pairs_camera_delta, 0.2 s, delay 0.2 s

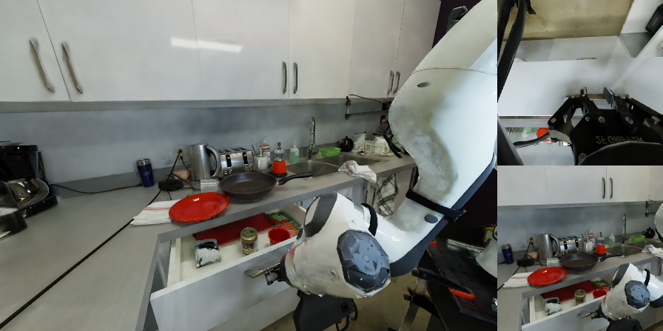R 89 322 470, -18 59 78, -94 14 -32, 45. Camera 351, -7 -97 -25

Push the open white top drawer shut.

position x=-44 y=-22 z=+87 rotation rx=+2.5 ry=-2.0 rz=-0.5 grip=+1
